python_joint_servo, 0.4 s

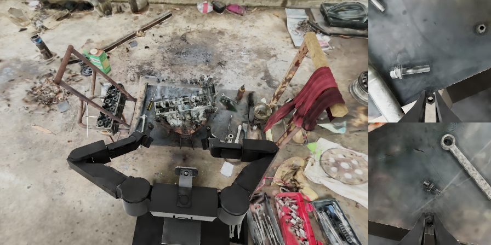R joints -75 35 97 -120 -93 -72 41, 423 -120 24, 42 10 -90, 23 -97 0, 10. L joints 67 -62 -87 117 79 30 -59, 398 262 21, 29 -14 -95, -42 -91 1, 11. Camera -180 -4 1205, 54 4 -84, 9 -100 1
right.servo_j([-1.310, 0.607, 1.687, -2.098, -1.630, -1.263, 0.724])
right.gripper.move(0.010)
left.servo_j([1.176, -1.089, -1.520, 2.042, 1.384, 0.528, -1.026])
left.gripper.move(0.011)

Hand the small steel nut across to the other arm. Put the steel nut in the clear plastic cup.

right.servo_j([-1.474, 0.729, 1.657, -2.083, -1.673, -1.198, 0.832])
right.gripper.move(0.000)
left.servo_j([1.263, -1.034, -1.489, 2.244, 1.377, 0.710, -1.128])
left.gripper.move(0.000)
